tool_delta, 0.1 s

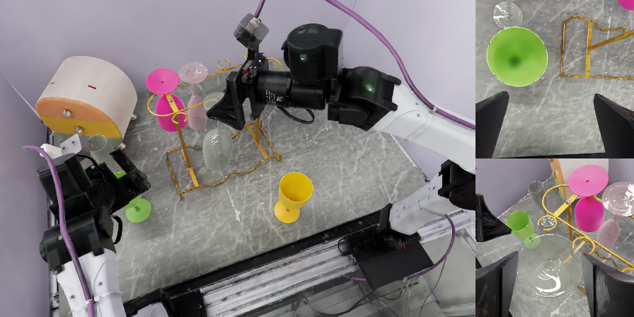R -33 423 384, -91 24 34, 38 15 91, 69. L -253 591 284, -14 62 77, 85 -32 41, 91. Camera 833, 0 86 51, 100 0 0

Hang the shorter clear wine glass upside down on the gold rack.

R495502508501490483459 L490478510513492520501
